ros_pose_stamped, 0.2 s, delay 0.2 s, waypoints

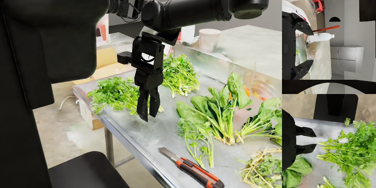R 207 -54 30, 1 0 -100, 98 20 0, 34. L 569 283 291, 96 -13 -27, -14 -99 0, 108. Camera -194 -614 496, 48 73 -48, 84 -55 0
right_pose: {position: {x: 0.2070, y: -0.0537, z: 0.0299}, orientation: {x: 0.632, y: 0.775, z: 0.000, w: 0.004}}
right_gripper: {position: 0.0342}
left_pose: {position: {x: 0.5694, y: 0.2834, z: 0.2910}, orientation: {x: 0.793, y: -0.055, z: 0.605, w: 0.040}}
left_gripper: {position: 0.1078}

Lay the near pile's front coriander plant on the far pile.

right_pose: {position: {x: 0.2064, y: -0.0438, z: 0.0219}, orientation: {x: 0.631, y: 0.776, z: 0.001, w: 0.004}}
right_gripper: {position: 0.0346}
left_pose: {position: {x: 0.5685, y: 0.2839, z: 0.2908}, orientation: {x: 0.794, y: -0.055, z: 0.605, w: 0.040}}
